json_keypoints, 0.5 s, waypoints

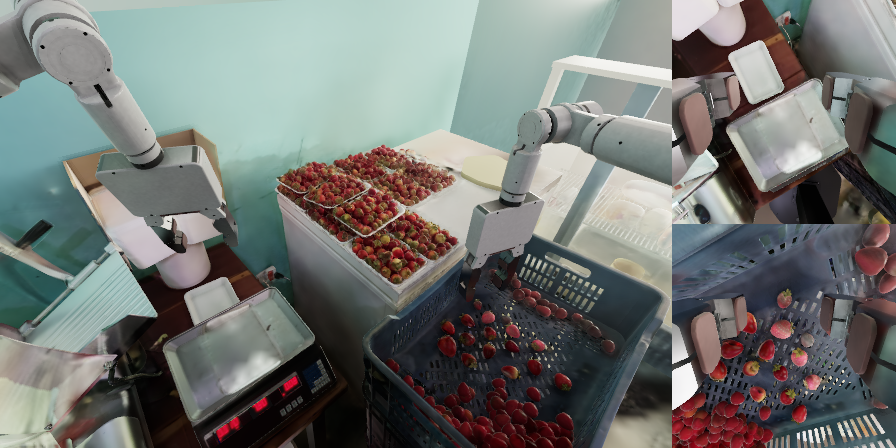R 631 -388 200, -2 -6 -100, 28 -96 5, 91. L 603 299 393, 37 5 -93, 14 -99 1, 102. Base. Camera 60 0 874, 78 1 -62, 1 -100 -1
{"right": {"points": [633.5, -380.0, 319.4, 615.6, -334.3, 196.6, 646.5, -440.7, 202.7]}, "left": {"points": [558.8, 293.9, 504.3, 612.0, 239.1, 393.5, 594.8, 359.9, 392.7]}, "base": [0.0, 0.0, 0.000]}

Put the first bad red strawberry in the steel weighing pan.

{"right": {"points": [634.8, -380.2, 296.3, 619.3, -338.8, 173.9, 646.2, -435.8, 179.1]}, "left": {"points": [558.8, 293.8, 504.3, 611.9, 239.5, 393.5, 595.0, 359.2, 392.7]}}
